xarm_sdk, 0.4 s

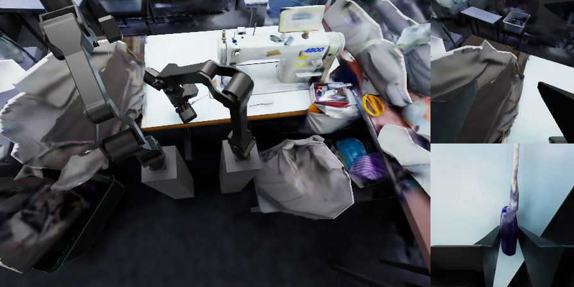R 226 55 42, 21 -7 -98, -89 -42 -16, 19. L 321 290 321, 71 27 -65, 35 -94 0, 85. Camera -237 -32 774, 36 -4 -93, -11 -99 0
right.set_servo_cartesian([226.4, 54.5, 42.3, -170.6, -8.7, -66.1])
right.set_gripper_position(190)
left.set_servo_cartesian([321.2, 290.3, 320.7, -179.7, -49.1, 20.5])
left.set_gripper_position(843)

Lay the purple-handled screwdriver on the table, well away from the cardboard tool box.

right.set_servo_cartesian([225.0, 109.4, 24.6, -180.3, -8.4, -59.2])
right.set_gripper_position(65)
left.set_servo_cartesian([321.2, 290.3, 320.4, -179.7, -49.1, 20.5])
